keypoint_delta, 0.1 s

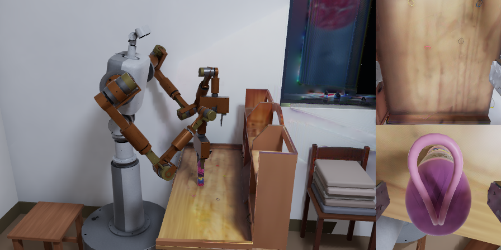R 65 787 1577, -1 100 0, 22 0 -98, 61. L 142 635 1760, -1 100 -8, -100 0 10, 70. Camera 914, 0 34 94, 100 0 0

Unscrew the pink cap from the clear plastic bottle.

R500500500508500465492500535 L500500500504500499495500500
